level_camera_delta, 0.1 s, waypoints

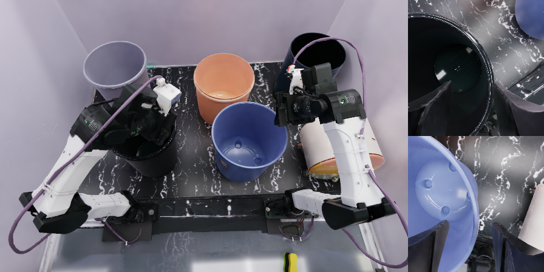R 255 638 398, -18 83 53, 97 7 21, 52. L -134 600 347, 36 73 58, 79 8 -60, 49. Camera 937, -1 88 47, 100 1 0

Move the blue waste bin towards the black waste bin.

R497548500501500500499 L500500500501498500500
